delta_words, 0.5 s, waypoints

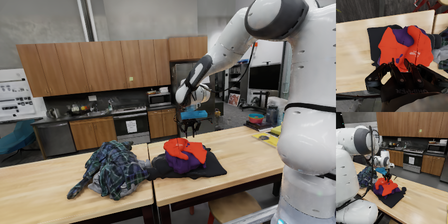R 101 364 759, -1 100 0, -100 -1 -6, 40. Camera 566, -2 26 97, 100 9 0

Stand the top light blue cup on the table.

R right 66 up 78 near 1 tipaway 2 cw 6 tipright 1 open 6
